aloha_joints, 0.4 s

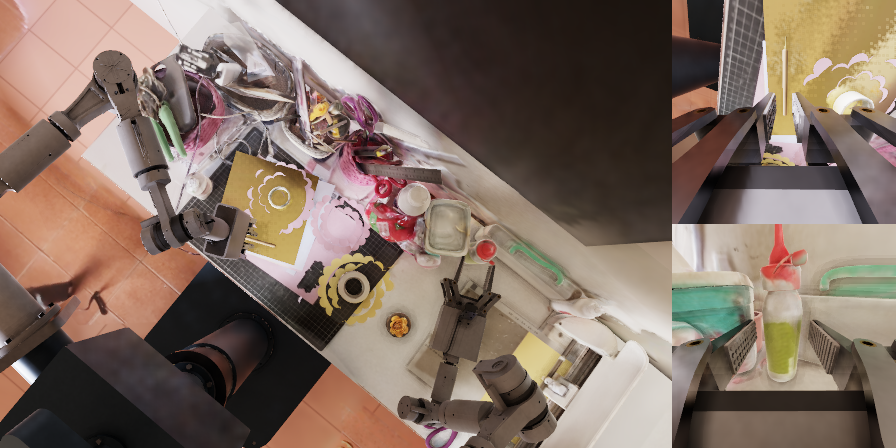R joints -33 78 -50 -90 -38 103 154, 528 -306 88, 92 37 -9, 37 -93 0, 58. L joints 16 82 -14 -118 -66 87 127, 261 111 76, 4 -10 -99, 91 40 -1, 18. Camera 341 -69 1247, 6 5 -100, 63 -77 0
[0.284, 1.434, -0.246, -2.068, -1.156, 1.524, 2.218, 0.22, -0.567, 1.355, -0.878, -1.579, -0.670, 1.803, 2.696, 0.71]

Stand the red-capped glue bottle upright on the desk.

[0.284, 1.434, -0.246, -2.068, -1.156, 1.524, 2.218, 0.24, -0.566, 1.318, -0.792, -1.553, -0.704, 1.710, 2.664, 0.72]
